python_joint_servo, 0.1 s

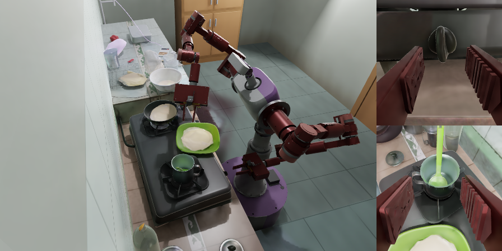R joints 64 83 -2 -83 113 53 18, 432 125 451, 30 63 -72, 90 -44 -1, 39. L joints 131 102 -54 -110 -4 -49 40, 179 217 94, 100 3 2, 3 -100 0, 34. Camera 676 1029 1237, -19 -72 -66, -97 26 0
right.servo_j([1.113, 1.452, -0.037, -1.453, 1.966, 0.928, 0.311])
right.gripper.move(0.039)
left.servo_j([2.291, 1.778, -0.949, -1.921, -0.072, -0.850, 0.699])
left.gripper.move(0.034)

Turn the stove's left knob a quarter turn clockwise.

right.gripper.move(0.038)
left.servo_j([2.291, 1.777, -0.932, -1.928, -0.099, -0.830, 0.728])
